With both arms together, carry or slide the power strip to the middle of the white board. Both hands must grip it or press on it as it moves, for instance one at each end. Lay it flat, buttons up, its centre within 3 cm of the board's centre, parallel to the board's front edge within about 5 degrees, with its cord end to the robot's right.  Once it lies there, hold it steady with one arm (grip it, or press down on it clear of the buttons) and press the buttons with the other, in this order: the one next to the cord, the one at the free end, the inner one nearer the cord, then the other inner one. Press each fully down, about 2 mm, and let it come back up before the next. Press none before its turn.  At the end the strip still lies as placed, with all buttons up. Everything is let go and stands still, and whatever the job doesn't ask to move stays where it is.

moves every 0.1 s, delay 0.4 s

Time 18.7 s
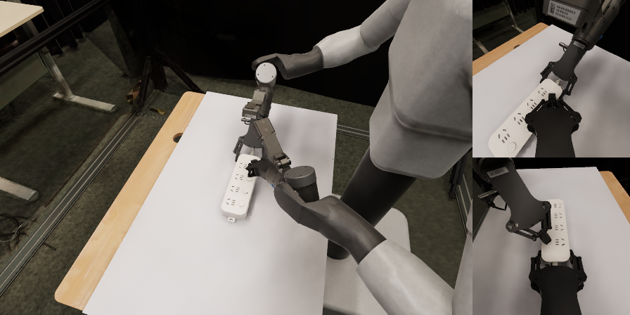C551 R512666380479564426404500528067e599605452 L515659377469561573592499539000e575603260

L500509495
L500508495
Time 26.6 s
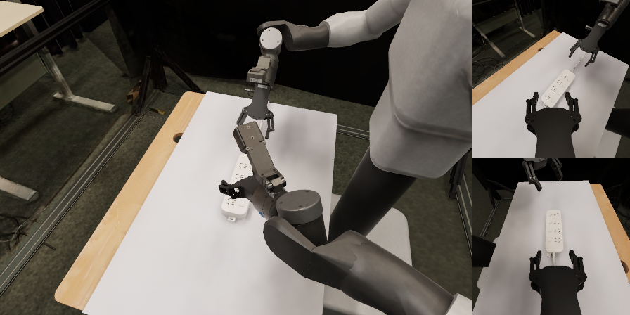C551 R515645389479564426404500527072e604599461 L504631345468562572592501540071e576571237

hold
hold
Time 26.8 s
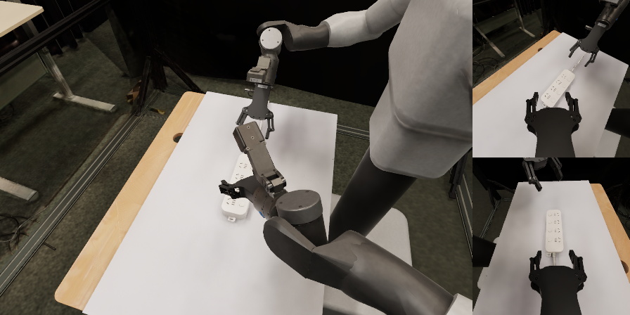C551 R515645389479564426404500527072e604599461 L504631345469562572592500540071e576571237

hold
hold
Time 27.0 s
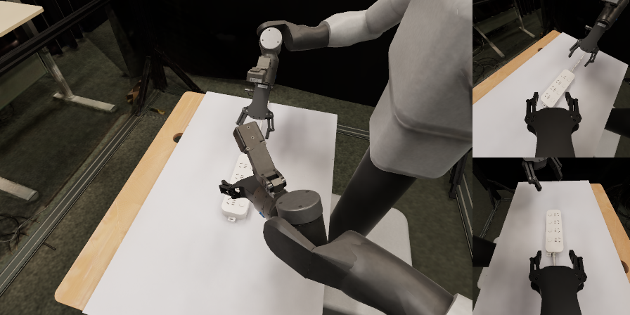C551 R515645389479564426404500527072e604599461 L504631345469562572592500539071e576571237

hold
hold
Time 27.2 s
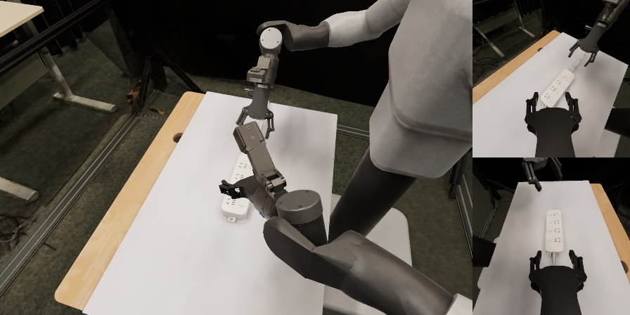C551 R515645389479564426404500527072e604599461 L504631345469562572592500539071e576571237

hold
hold
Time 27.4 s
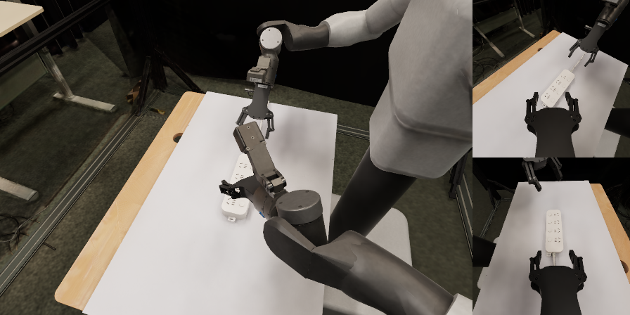C551 R515645389479564426404500527072e604599461 L504631345469562572592500539071e576571237

hold
hold
